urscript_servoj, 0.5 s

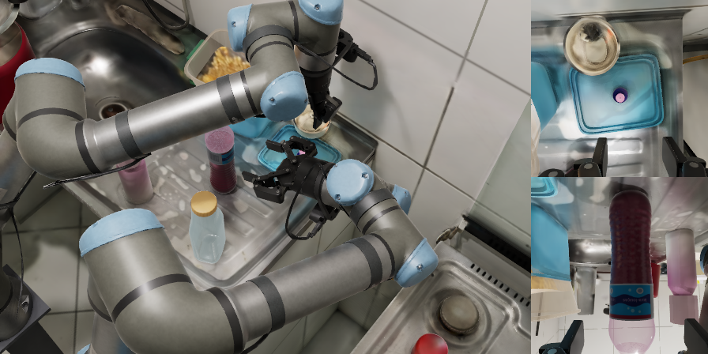R joints 71 -73 87 -45 -31 26, 530 -48 264, -16 94 -29, -99 -17 -1, 83. L joints 55 -53 38 -73 -90 -35, 669 -65 285, 0 0 -100, -1 -100 0, 49. Camera -10 -562 1355, 40 36 -84, 67 -74 0
servoj([1.2477, -1.2749, 1.5189, -0.7878, -0.5466, 0.4560]) # right
rq_move(12) # right
servoj([0.9520, -0.9253, 0.6572, -1.2725, -1.5716, -0.6174]) # left
rq_move(113) # left

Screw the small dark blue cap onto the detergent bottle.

servoj([1.2479, -1.2714, 1.5191, -0.7886, -0.5445, 0.4566]) # right
rq_move(13) # right
servoj([0.9754, -0.9477, 0.9556, -1.5539, -1.5742, -0.5989]) # left
rq_move(114) # left
